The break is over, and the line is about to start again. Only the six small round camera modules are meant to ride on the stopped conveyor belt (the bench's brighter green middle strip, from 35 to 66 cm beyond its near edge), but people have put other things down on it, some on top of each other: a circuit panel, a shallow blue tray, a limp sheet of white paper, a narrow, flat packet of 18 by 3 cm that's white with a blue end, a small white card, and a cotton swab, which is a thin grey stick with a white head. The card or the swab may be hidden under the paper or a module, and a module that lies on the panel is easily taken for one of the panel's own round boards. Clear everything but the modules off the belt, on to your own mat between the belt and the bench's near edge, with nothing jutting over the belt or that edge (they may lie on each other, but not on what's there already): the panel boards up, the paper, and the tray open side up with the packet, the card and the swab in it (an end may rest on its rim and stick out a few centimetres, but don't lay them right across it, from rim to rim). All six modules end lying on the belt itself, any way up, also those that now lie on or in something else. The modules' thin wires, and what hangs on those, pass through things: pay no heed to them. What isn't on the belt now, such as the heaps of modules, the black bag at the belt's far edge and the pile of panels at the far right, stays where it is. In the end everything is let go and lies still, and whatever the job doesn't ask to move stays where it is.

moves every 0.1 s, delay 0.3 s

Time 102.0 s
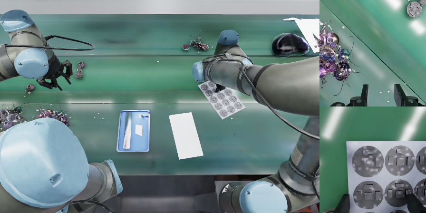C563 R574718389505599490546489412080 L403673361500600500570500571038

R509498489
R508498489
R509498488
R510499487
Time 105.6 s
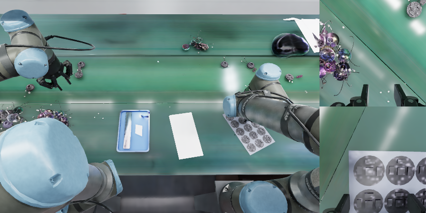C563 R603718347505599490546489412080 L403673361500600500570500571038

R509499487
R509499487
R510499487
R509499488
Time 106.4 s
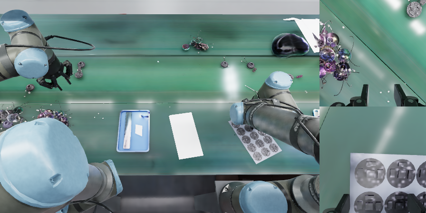C563 R610718338505599490546489412080 L403673361500600500570500571038

R500494501
R499489502
R503478510
R507471517
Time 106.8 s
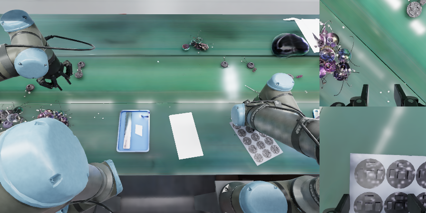C563 R611718337505599490546489412080 L403673361500600500570500571038

R507477515
R503490506
hold
hold
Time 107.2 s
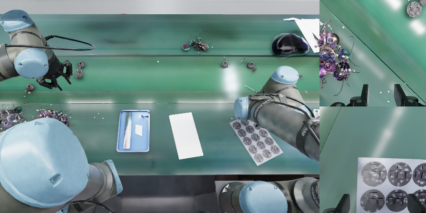C563 R612710340505599490546489412080 L403673361500600500570500571038

R501499503500502500500
R503499509501506500500
R506499517502513499500
R509499526503520499500
R512499533503526499500
R516500539503531499500
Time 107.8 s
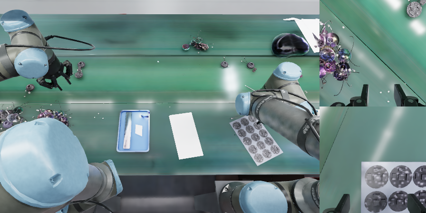C563 R613709343505599491542490410080 L403673361500600500570500571038

R518501541503534499500
R521502543504535500500
R523504543504535500500
R524505541504535500500
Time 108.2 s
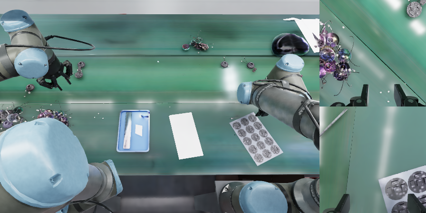C563 R618709355503600493510493401080 L403673361500600500570500571038

R524506538503533500500
R522506533503530501500
R520506528503525501500
R515505521502519501500
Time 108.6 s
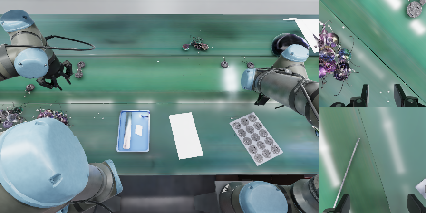C563 R626710370501600497466497406080 L403673361500600500570500571038

R510503513501511500500
R504501506500505500500
hold
hold
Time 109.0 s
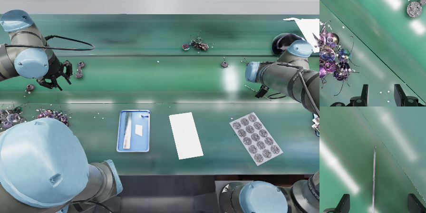C563 R632712379500600500440500420080 L403673361500600500570500571038

hold
hold
R500501501500500500460
R500502500500500500460
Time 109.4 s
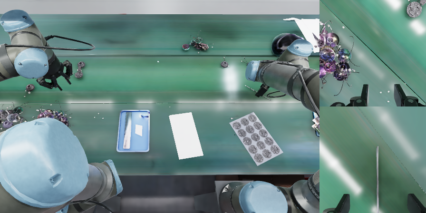C563 R633713380500600500438500421080 L403673361500600500570500571038

R500503500500500500460
R500503500500500500460
R500504499500500500474
R500503499500499500481
